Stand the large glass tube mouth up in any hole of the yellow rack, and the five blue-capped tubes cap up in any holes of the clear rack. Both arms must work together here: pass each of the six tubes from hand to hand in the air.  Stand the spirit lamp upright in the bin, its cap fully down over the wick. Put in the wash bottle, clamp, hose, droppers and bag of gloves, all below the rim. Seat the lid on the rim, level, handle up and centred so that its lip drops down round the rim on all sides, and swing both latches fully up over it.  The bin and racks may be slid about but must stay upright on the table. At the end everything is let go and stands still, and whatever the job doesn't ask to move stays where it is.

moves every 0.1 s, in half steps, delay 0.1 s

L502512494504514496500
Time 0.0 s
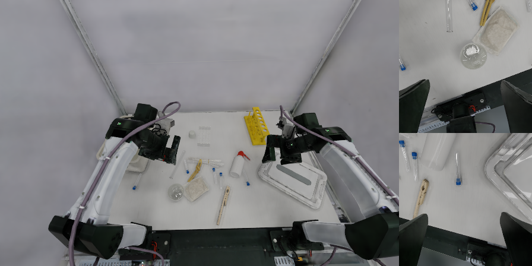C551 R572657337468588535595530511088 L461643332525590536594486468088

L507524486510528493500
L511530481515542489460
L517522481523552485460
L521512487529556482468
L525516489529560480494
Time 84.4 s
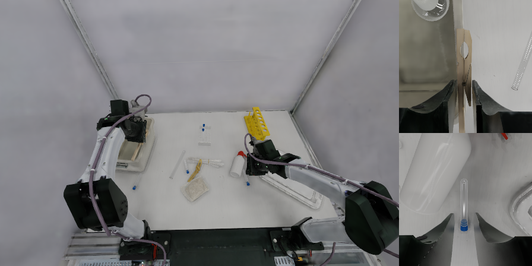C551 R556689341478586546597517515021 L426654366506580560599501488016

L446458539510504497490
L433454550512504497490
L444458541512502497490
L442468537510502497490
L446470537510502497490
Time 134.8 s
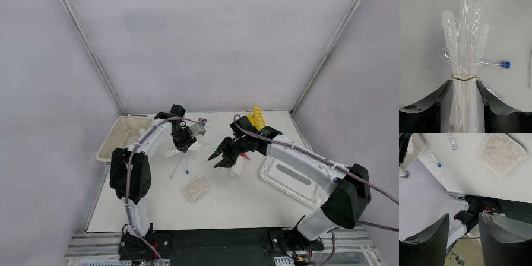C551 R508656335439578514565559451033 L476674365540590520541502409025

R460546538531476476500 L419414518514464505490
R462546540531476476500 L417412521516464505490
R462544540531478478500 L421412522516466505490
R462546540531476476500 L417410521518464505490
R462550540532476474500 L415410519518464505490
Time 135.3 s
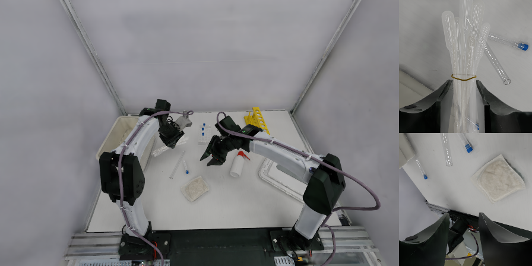C551 R500663341447583518577556469033 L461668368531591528561504421025

R462546540531478476500 L419414518518466505490
R464550538530476474500 L415414517518466505490
R466552538530476474500 L413414519518464507490
R466548540530478474500 L417418517516466507490
R468552536530478472500 L413422517516464507490
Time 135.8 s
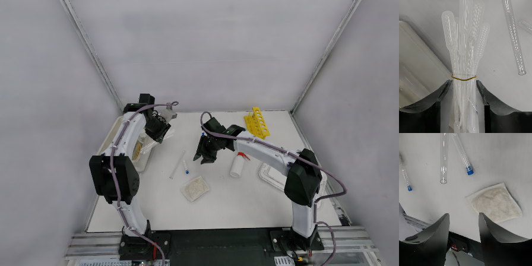C551 R493670346454585524585550486033 L446662371523590536575507435025

R466552536530476472500 L413430517514464507490
R468550534528478471500 L415442515512466507490
R470552534528478471500 L411448517510464509490
R474556535528478469500 L409458519508464508490
R476554533528478469500 L413462519508466508490
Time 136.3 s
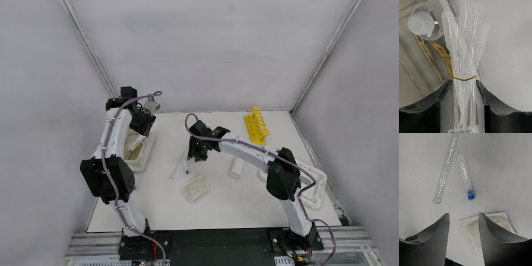C551 R484678353460586532592540506033 L429653374510588546589513456025

R474554535528478467500 L409464519508464508490
R472554533528478467500 L407464519508462508490
R474552533528478467500 L409464519510464509490
R489542521520484473500 L407474519510464509490
R503532512513490479500 L411482515508464508490
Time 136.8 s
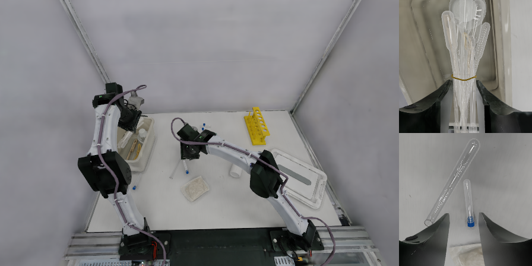C551 R477685358466585540594528522033 L413651377499588548596515475025

R514520507507496484500 L417484517508466508490
R512512507507498488500 L437480517510474509490
R510510507505498490500 L451486513510478509490
R510510507505498490500 L463488512512482509490
R506510504504500492500 L465492516512482509490
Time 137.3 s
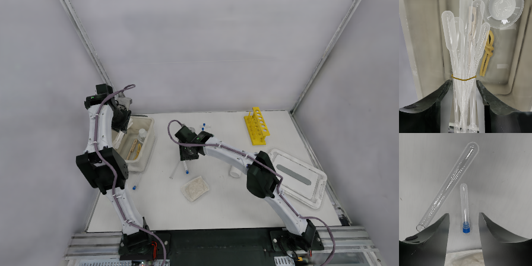C551 R477688359469586542594521527033 L400654378488588545598516494025

R504510502 L467498516512484509490
R502510500 L467494514512484509490
R500508498 L469492516512486509490
R498504496 L471488514512488509490
R496500498 L471486516511488511490
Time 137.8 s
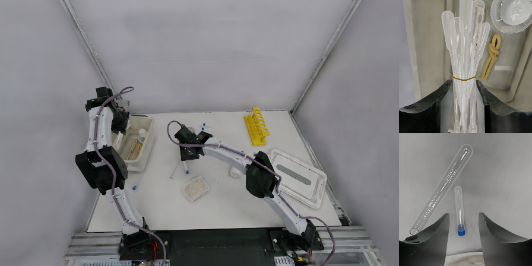C551 R478689360472586543595517527033 L397658379484588545599517502025

R498498498 L473490515510488509490
L477486513510490509490
L479484513510494509490
L481484511510496509490
L483482511508496508490
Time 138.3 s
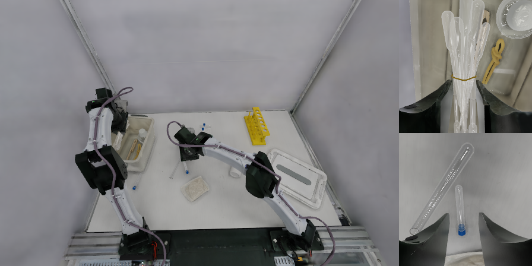C551 R478689359472586543595517527033 L395660379482587545598517506025

L485478511510496509490
L485474511510496509490
L487476511510498507490
L492478508508498504490
L494480506506500504490
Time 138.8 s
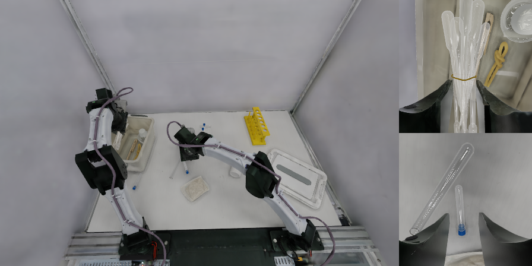C551 R478689359472586543595517527033 L394660380479586546598519508025

L498482502
L500482502
L500484502
L502484502
L502484502
